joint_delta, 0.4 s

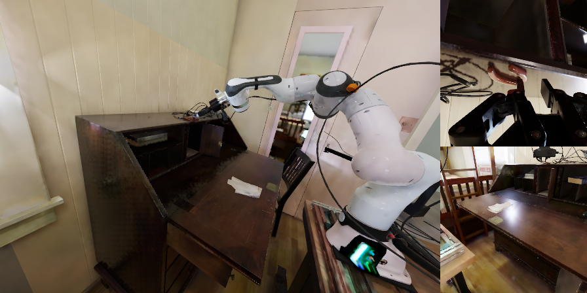R joints -58 46 54 -85 11 154 -60, 831 -183 272, 71 35 -61, -44 90 1, 29. Camera 356 589 419, 32 -89 -33, -91 -39 16

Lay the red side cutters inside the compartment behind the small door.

R518544504537498517476501
